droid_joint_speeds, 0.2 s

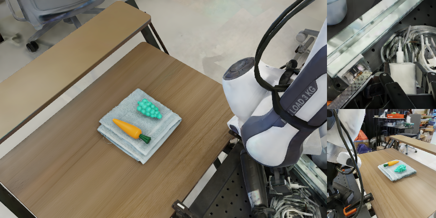R joints -17 6 6 -164 -15 138 -28, 184 -58 55, -54 -6 -84, -45 86 23, 40. Camera 211 359 780, 38 -44 -81, -76 -65 0

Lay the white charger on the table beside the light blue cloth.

[0.06, -0.72, 0.04, -0.18, 0.29, -0.31, -0.25, 1.00]
